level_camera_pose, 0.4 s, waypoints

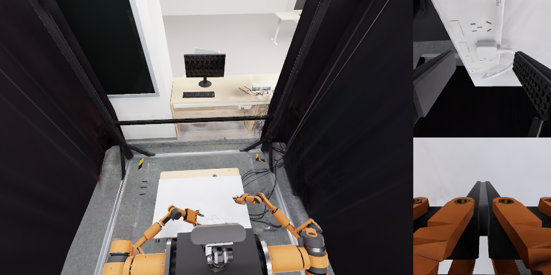R 221 1357 512, -31 88 36, 77 1 64, 0. L -36 1413 359, 62 79 -3, 3 1 100, 61. Camera 1511, 0 76 65, 100 0 0
R555839378469588536577501564000 L491853340562579497503501600061

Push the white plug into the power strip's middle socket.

R556840378469588536577500564000 L483844342562579497503501600072
